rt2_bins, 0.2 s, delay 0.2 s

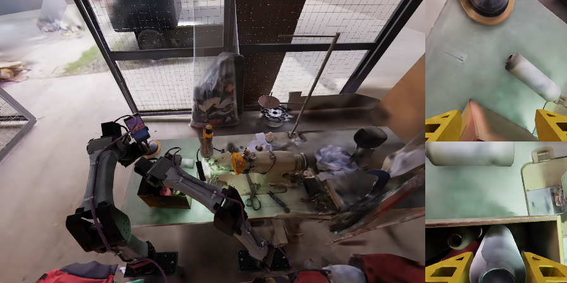R 298 128 524, 48 -8 -87, -14 -99 2, 33. L 390 302 573, 47 -6 -88, 46 -83 31, 56. Camera -59 -34 1196, 64 -1 -77, -3 -100 -2

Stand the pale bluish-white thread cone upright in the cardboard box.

0 128 127 119 129 127 128 255 128 128 128 128 128 128 103
